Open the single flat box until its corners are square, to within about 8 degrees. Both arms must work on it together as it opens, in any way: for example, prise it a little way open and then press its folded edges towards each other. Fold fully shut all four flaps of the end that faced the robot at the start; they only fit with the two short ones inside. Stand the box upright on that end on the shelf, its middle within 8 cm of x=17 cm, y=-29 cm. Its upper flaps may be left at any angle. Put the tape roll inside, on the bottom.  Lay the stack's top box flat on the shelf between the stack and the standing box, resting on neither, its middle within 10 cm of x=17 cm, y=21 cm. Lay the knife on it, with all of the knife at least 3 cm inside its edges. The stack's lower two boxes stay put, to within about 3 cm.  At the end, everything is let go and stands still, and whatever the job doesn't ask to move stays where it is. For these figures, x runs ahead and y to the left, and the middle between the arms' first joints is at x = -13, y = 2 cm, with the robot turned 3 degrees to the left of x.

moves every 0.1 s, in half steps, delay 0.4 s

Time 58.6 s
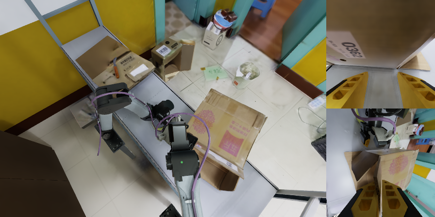C564 R527670293529584547546445570003 L527723317574550454448499415055

R492516494491496503499
R492516494493496504499
R492516494493496504499
R496516490491496503499
R502518487491496503499
R503518486493496504499
R506518483491496503499
R505520485491494503499
R503520489491492503499
R499520490491492503499
R493520496493492504499
R489520497493490504499
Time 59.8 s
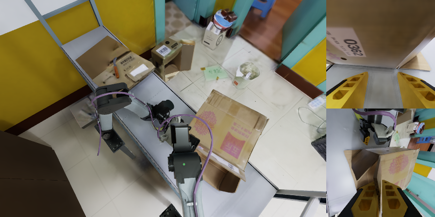C564 R529670292530584546547445569002 L527723317574550454448499415055

R487520498493490504499
R487520498493490504499
R487518501493490504499
R487518501493490504499
R486518500493490504499
